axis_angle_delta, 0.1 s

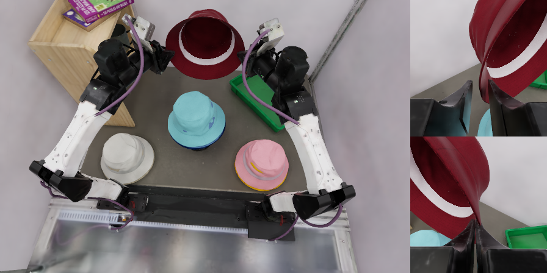R 383 -122 481, 82 57 0, 57 -82 0, 0. L 382 104 478, 83 -55 0, -55 -83 0, 20. Camera -164 -47 958, 47 3 -88, 7 -100 0

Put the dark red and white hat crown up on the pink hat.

right position: 0.1 0.1 -0.2; rotation: 0.19 0.68 -0.70 0.6
left position: 0.2 -0.7 0.1; rotation: -0.46 0.00 -0.89 1.1; gripper: 2.0
